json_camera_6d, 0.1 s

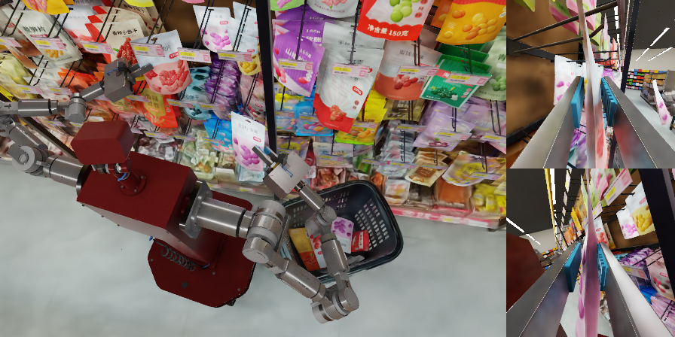R 19 -66 1123, -72 -69 7, 59 -55 60, 18. L -356 -354 1210, 91 -36 -22, 21 84 -49, 19. Base. Head 19 26. Camera 2044, -9 -39 -92
{"right": {"position": [0.019, -0.066, 1.123], "rotation": [0.374, -0.472, -0.799, 0.587, -0.546, 0.597], "gripper": 0.018}, "left": {"position": [-0.356, -0.354, 1.210], "rotation": [-0.362, -0.401, -0.841, 0.215, 0.842, -0.494], "gripper": 0.019}, "base": [0.000, 0.000, 0.000], "head": [0.331, 0.455]}

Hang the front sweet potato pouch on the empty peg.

{"right": {"position": [0.019, -0.066, 1.123], "rotation": [0.373, -0.471, -0.799, 0.588, -0.546, 0.597], "gripper": 0.003}, "left": {"position": [-0.353, -0.359, 1.213], "rotation": [-0.368, -0.361, -0.857, 0.269, 0.841, -0.470], "gripper": 0.007}, "base": [0.000, 0.000, 0.000], "head": [0.330, 0.457]}
